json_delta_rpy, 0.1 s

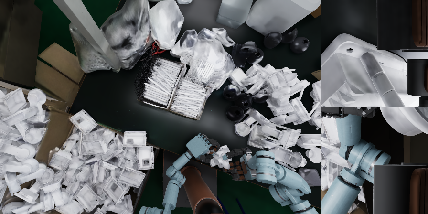R 271 -77 145, -1 97 -22, 77 15 62, 77, tips -72 -63 115, -98 -159 118, -68 -159 116, -14 -81 61, 5 -92 53. L 315 -51 66, -48 -65 -59, 85 -51 -13, 6, tips -70 88 93, -69 107 104, -42 103 94, -12 82 61, 8 92 54. Camera 499 264 1082, 7 0 -100, 1 -100 0

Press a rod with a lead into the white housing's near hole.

{"right": {"grip": 0.52}, "left": {"position": {"x": -0.3, "y": 0.1, "z": -1.0}, "grip": 0.03}}
